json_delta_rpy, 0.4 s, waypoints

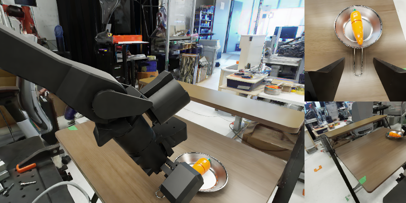R 506 -124 60, 51 -4 -86, -8 -100 0, 55. Camera 290 -321 349, 60 70 -37, 76 -65 0

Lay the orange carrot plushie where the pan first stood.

{"arm": {"position": {"x": 97.6, "y": -7.8, "z": -10.9}, "rotation": {"roll": -0.4, "pitch": -11.3, "yaw": 10.1}}}
